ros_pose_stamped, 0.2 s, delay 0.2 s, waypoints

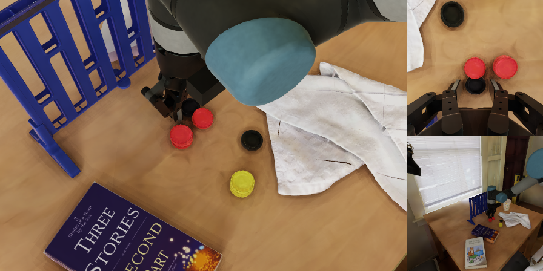R 670 32 21, 0 0 -100, -5 100 0, 42. Camera 414 219 536, 35 -29 -89, -63 -77 1
pose: {position: {x: 0.6695, y: 0.0321, z: 0.0206}, orientation: {x: 0.026, y: -1.000, z: 0.000, w: 0.002}}
gripper: {position: 0.0423}

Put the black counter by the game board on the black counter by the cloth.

pose: {position: {x: 0.6697, y: 0.0320, z: 0.0205}, orientation: {x: 0.033, y: -0.999, z: -0.003, w: 0.001}}
gripper: {position: 0.0023}
